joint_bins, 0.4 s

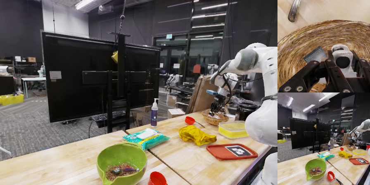R joints -53 32 0 -91 22 117 71, 466 -494 72, 22 25 -94, 72 -70 -2, 33. Camera -16 611 419, 79 -59 -18, -59 -81 3

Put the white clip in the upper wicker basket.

128 129 128 129 128 127 129 159
